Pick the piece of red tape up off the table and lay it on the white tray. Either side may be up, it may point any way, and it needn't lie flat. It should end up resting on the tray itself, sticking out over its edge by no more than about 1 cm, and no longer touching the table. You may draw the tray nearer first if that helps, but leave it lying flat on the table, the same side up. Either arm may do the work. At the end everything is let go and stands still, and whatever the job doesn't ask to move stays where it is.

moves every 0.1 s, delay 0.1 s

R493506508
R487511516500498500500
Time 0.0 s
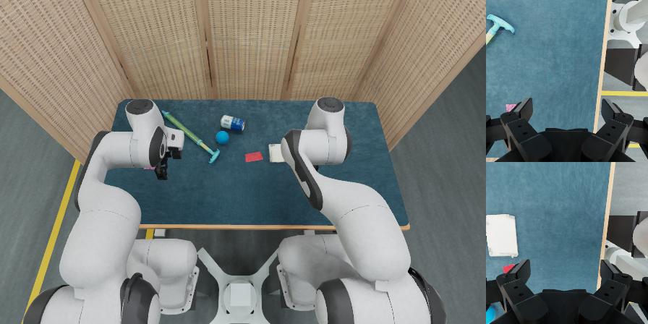C562 R561725368501600497504497400085e562640251 L434726365499600497502497400085e437639249

R478519526
R472526532499497500500
R468530535498498501500
R466532537497498501500
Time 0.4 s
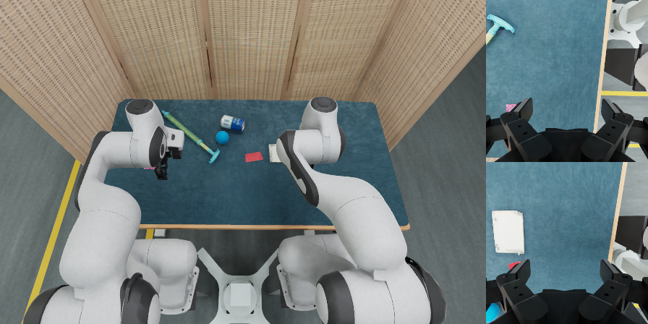C562 R557728373502600501508500400085e562638256 L434726365499600497502497400085e437639249

R466532538497498502500
R467531538497498502500
R467532538497499502500
R467533537497499502500
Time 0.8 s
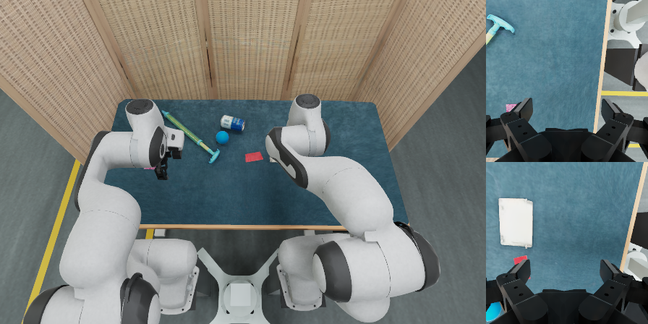C562 R549736383502600501512500401085e561633270 L434726365499600497502497400085e437639249

R468533536497499502500
R468535535498499502500
R468536535498499502500
R468536534
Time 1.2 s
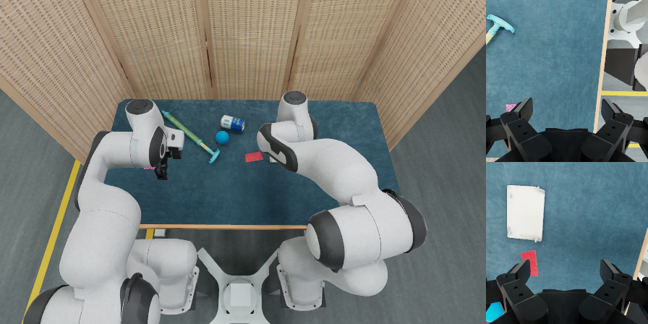C562 R542744393502600500515500401085e560632286 L434726365499600497502497400085e437639249

R469538533498499502500
R469539533498498501500
R471539532
R472542531498498501500
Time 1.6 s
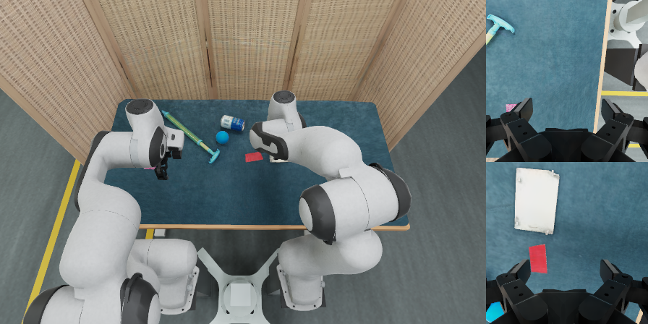C562 R535753401501600500517500402085e557633300 L434726365499600497502497400085e437639249

R474544531
R476544530499498500500
R478547528
R481546526500498499500
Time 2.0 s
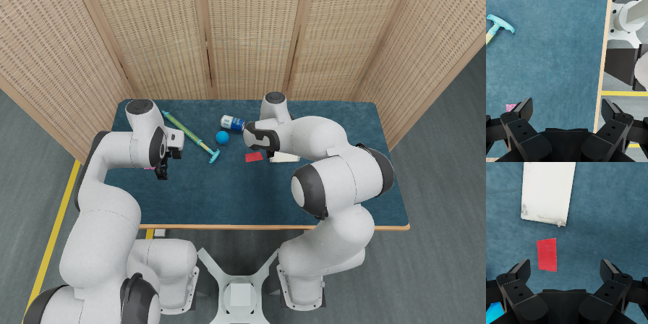C562 R528764409499600499520500402085e555636314 L434726365499600497502497400085e437639249

R483544523500498499500
R486537519
R489532515500498498500
R492526513
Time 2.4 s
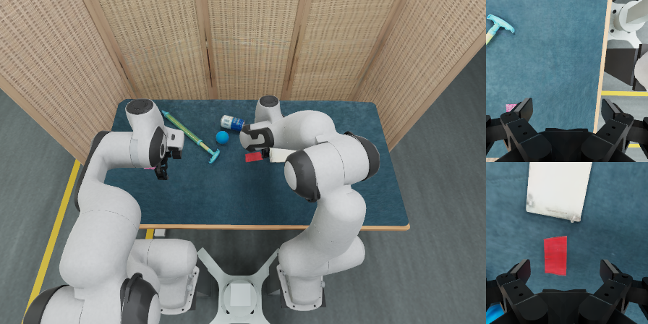C562 R524775414499600499522500402085e553641325 L434726365499600497502497400085e437639249

R493523511
R494520509
R496519508501499499500
R496518507
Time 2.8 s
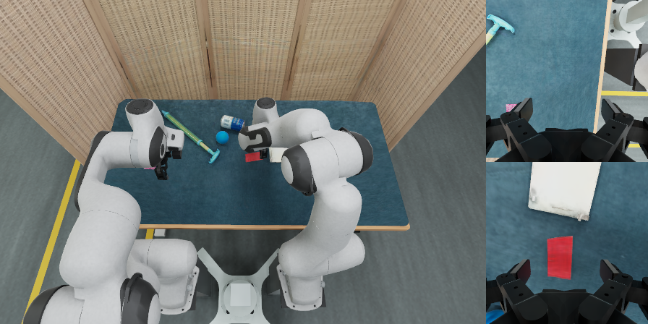C562 R522780416499600499523499403085e552644330 L434726365499600497502497400085e437639249

R497517507
R497517506
R497516507
R497514506
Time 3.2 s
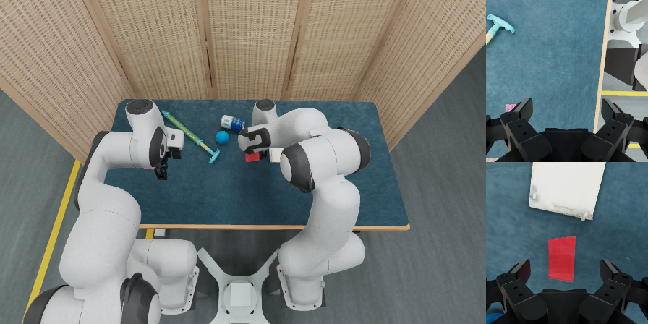C562 R522783417499600500523500403085e551645332 L434726365499600497502497400085e437639249

R497512505
R498510505
R498508504
R499508504
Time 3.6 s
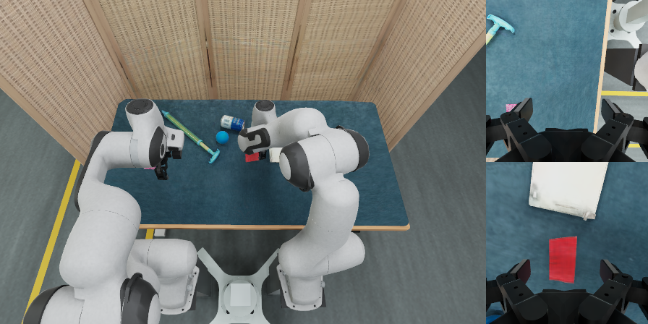C562 R522784417499600500524500403085e551646333 L434726365499600497502497400085e437639249

R499508504
R499507504
R499506503
R500503502
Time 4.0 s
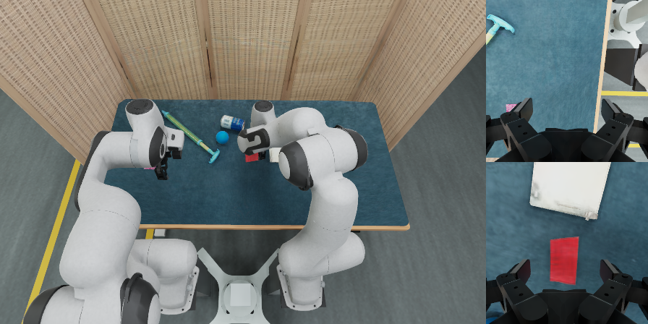C562 R521785418500600500524500403085e551647334 L434726365499600497502497400085e437639249

hold
hold
R501498500
R501498499
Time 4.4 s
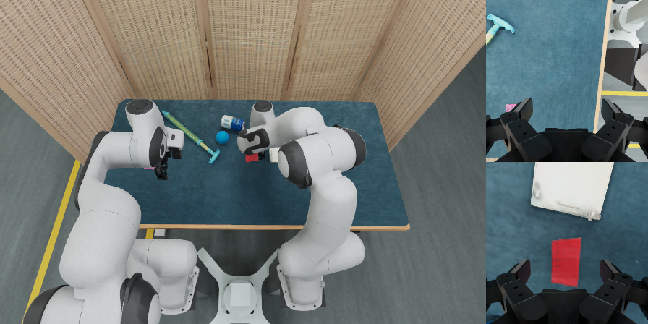C562 R521786418500600500524500403085e550648335 L434726365499600497502497400085e437639249

R500498498
R500498498
R500498498
R501498498
R501498498
R501498498
R501498498
R501498498
R501498498
R501499498
R501499498
R501500498
R501500498
R500503499499500500487
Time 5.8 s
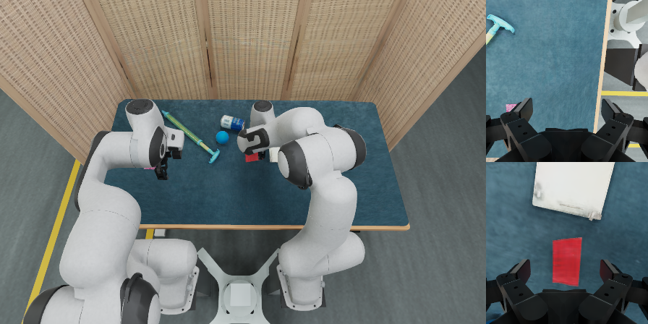C562 R521786419500600500524500403085e550648335 L434726365499600497502497400085e437639249

R499505500499500500487
R498506501499501500487
R497508503
R497511504
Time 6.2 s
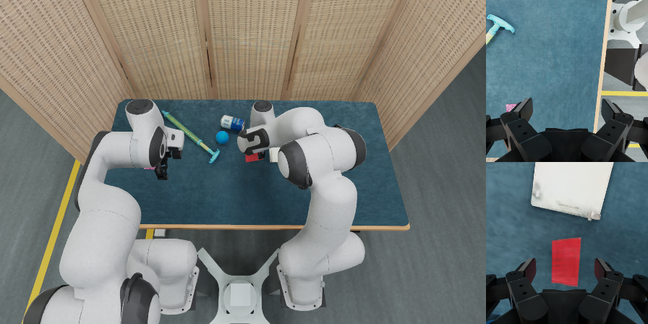C562 R521786418500600500523500403072e550648335 L434726365499600497502497400085e437639249

R496511504
R496514505
R495516506500501500500
R495516507
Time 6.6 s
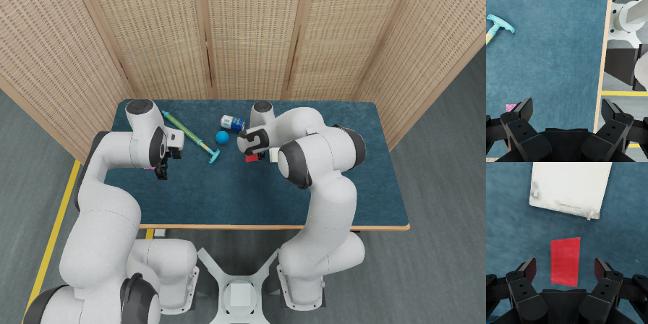C562 R521787418500600500523500403072e550648335 L434726365499600497502497400085e437639249

R495517508
R495518509500501500500
R495516510
R495517510
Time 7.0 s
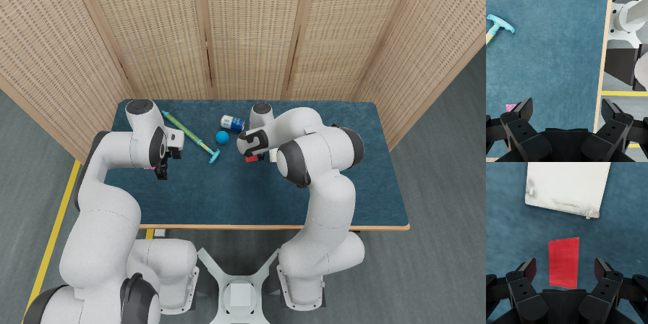C562 R521789417500600499522499402072e550649336 L434726365499600497502497400085e437639249

R495517511501501501500
R495516512
R495517512
R495518511
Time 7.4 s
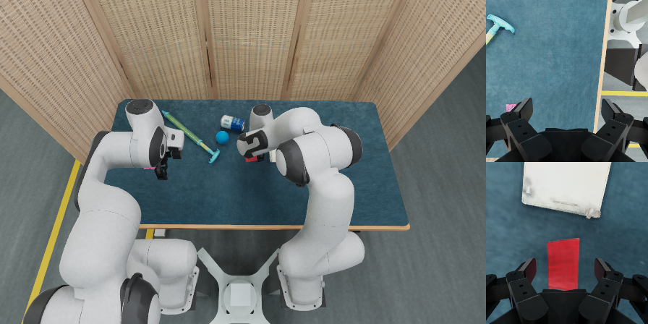C562 R521791417500600499521499402072e549650337 L434726365499600497502497400085e437639249

R495518511
R495518511
R495519511
R495518512
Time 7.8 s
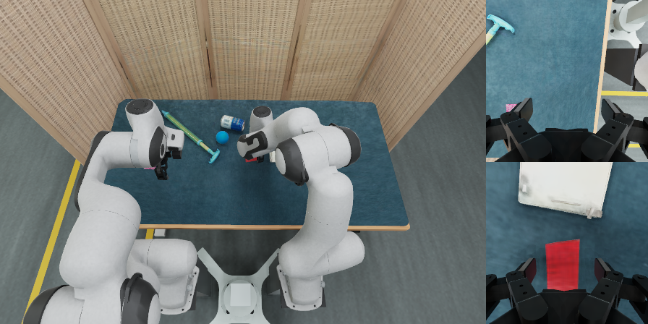C562 R521794417500600499521499402072e549651339 L434726365499600497502497400085e437639249

R495519512
R495519512
R495519512
R496519511
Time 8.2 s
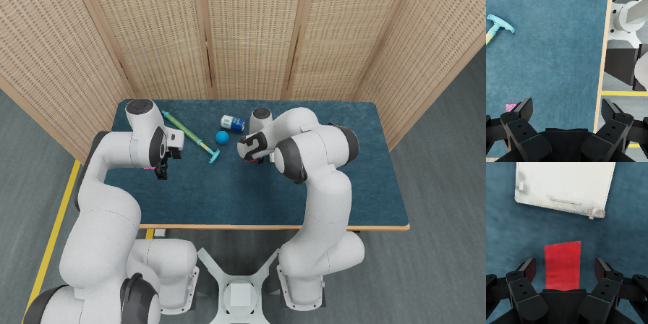C562 R521796417500600499521499402072e549652340 L434726365499600497502497400085e437639249

R496519511
R496519511
R495519512
R495520511
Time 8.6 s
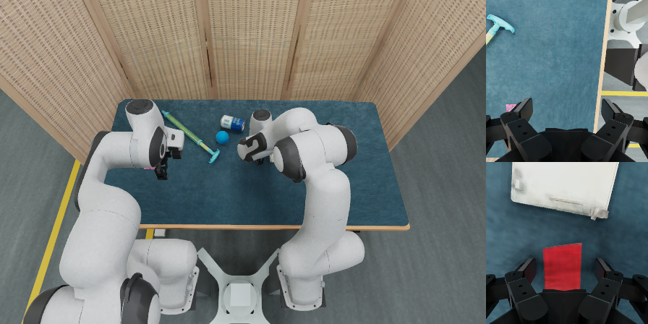C562 R521798417500600499521500402072e548653341 L434726365499600497502497400085e437639249

R500500500
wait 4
R500500501
R500499501500500500494
R500499501500500500494
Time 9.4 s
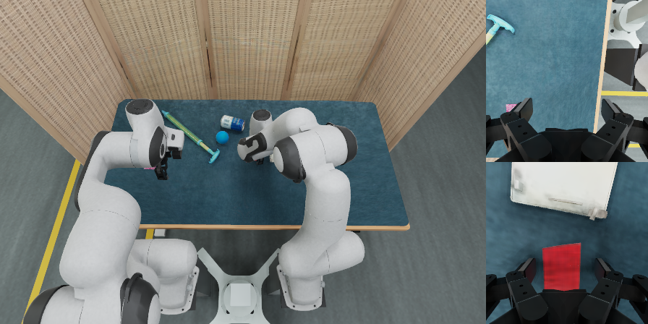C562 R521798417500600500521500402071e548653341 L434726365499600497502497400085e437639249

R500499501500500500488
R500499499499500500494
R500500499499500500488
R500501499499500500494
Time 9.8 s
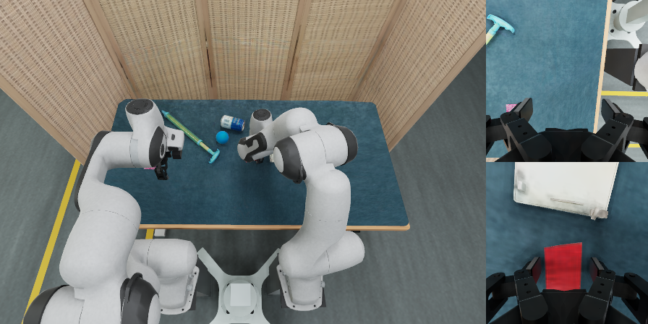C562 R521797418500600500521500402060e548653341 L434726365499600497502497400085e437639249

R500501499499500500488
R500501499499500500494
R500501499499500500488
R500502499499500500494
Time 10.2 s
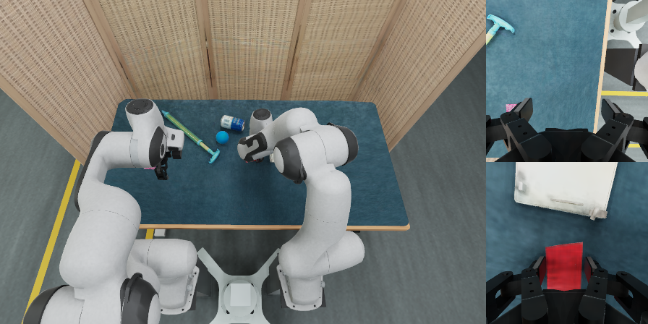C562 R521797417500600500521500402048e549653341 L434726365499600497502497400085e437639249

R500502500499500500460
R500503499499500500460
R500503499499500500460
R500503499499500500460
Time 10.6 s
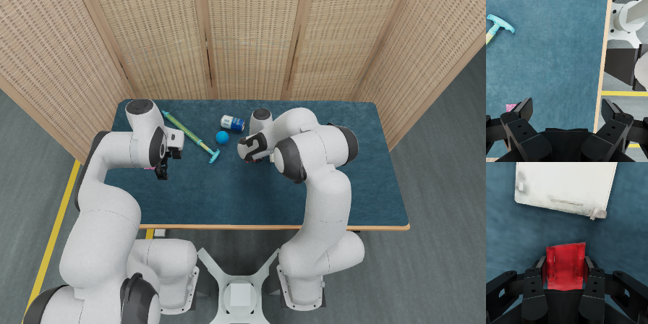C562 R521797417500600500521500402042e549652340 L434726365499600497502497400085e437639249

R500503499
R500503499
R500503499
R500503499
R500503500
R500503500
R500503500
R500503500
R500503500
R500503500
R500503500
R500503500
R500503500
R501494500
R502485500
R513465503
R523446507
R533442513
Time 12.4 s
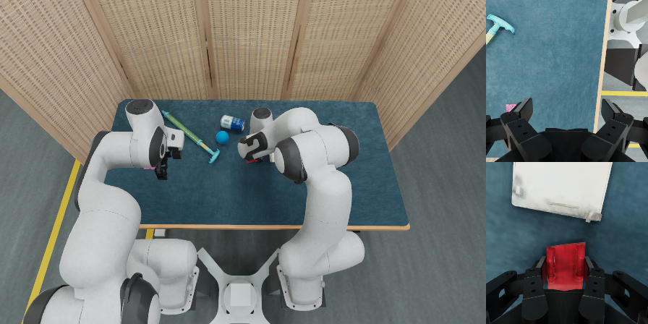C562 R523795417501600498520498402042e549651339 L434726365499600497502497400085e437639249

R538445514
R539455513
R526470507
R527483506
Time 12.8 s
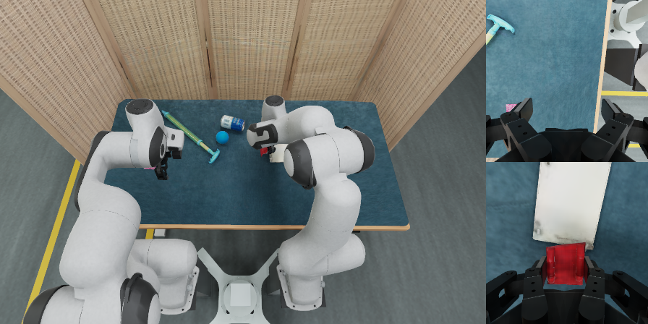C562 R535782421502600498520498402042e554646333 L434726365499600497502497400085e437639249

R529490506
R536493509
R528493507
R526504508
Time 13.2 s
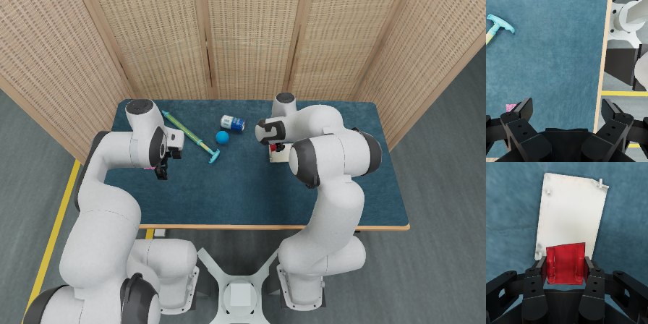C562 R545780423502600498520498402042e558645332 L434726365499600497502497400085e437639249

R521515508
R513516507
R513520510502500503490
R512519512502500503490
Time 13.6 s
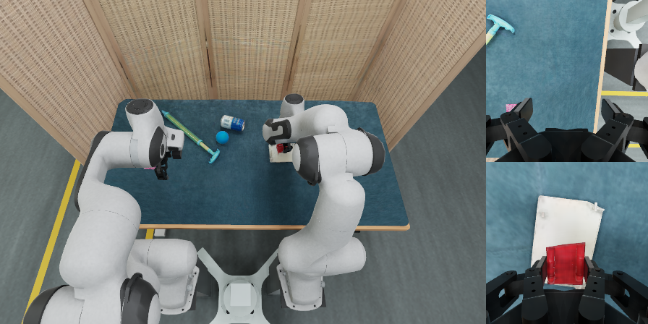C562 R553784422502600497520496402042e560646334 L434726365499600497502497400085e437639249

R512516514503500503490
R511513515503500503490
R509509516504500502490
R506509515503500502490
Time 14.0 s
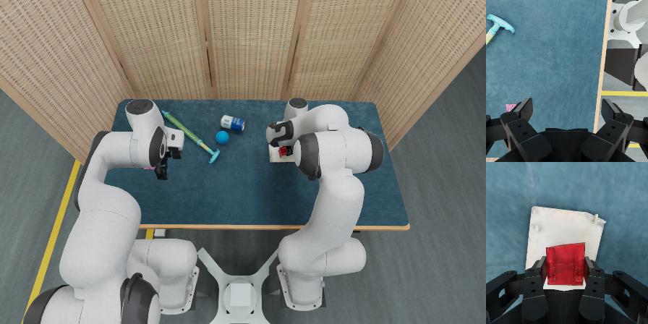C562 R558789422502600496520496402042e561649338 L434726365499600497502497400085e437639249

R504509515503499502490
R502506515503499502490
R503504516504499502490
R504503516504500502490
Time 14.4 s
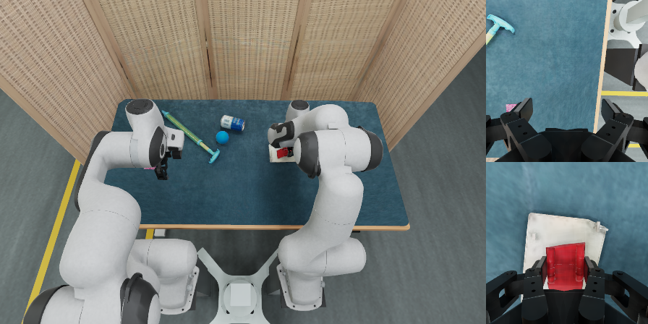C562 R559793422502600496520495402042e562651340 L434726365499600497502497400085e437639249

R505503516504500502490
R504501515503500502490
R502500515503499502490
R500498514504499502490
